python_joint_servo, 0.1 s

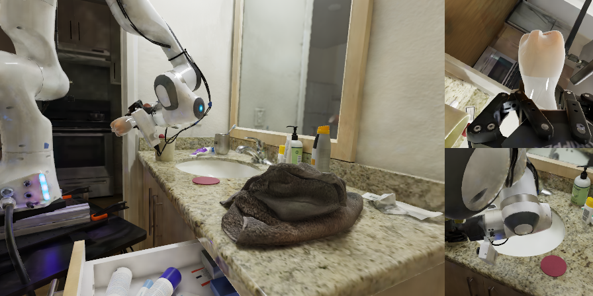R joints -59 9 27 -142 52 84 -93, 347 44 178, -7 98 -17, -47 11 88, 49. Camera -217 -819 216, 80 58 -14, 59 -80 4
arm.servo_j([-1.032, 0.157, 0.468, -2.479, 0.900, 1.463, -1.620])
arm.gripper.move(0.049)

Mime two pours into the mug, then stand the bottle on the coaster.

arm.servo_j([-1.000, 0.157, 0.438, -2.478, 0.904, 1.463, -1.084])
arm.gripper.move(0.009)
